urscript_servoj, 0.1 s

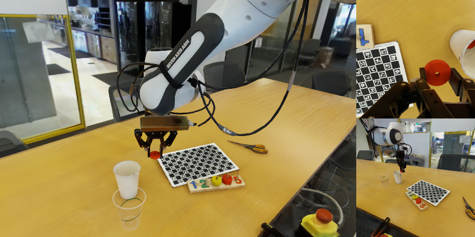R joints 0 18 0 -123 -2 147 37, 594 8 155, 8 0 -100, 57 82 4, 37. Camera 105 450 593, 60 -68 -42, -74 -68 4
servoj([0.0055, 0.3200, 0.0079, -2.1432, -0.0348, 2.5603, 0.6535])
rq_move(147)

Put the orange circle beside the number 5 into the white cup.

servoj([0.0725, 0.3966, 0.0140, -1.9899, -0.0558, 2.4361, 0.7655])
rq_move(255)
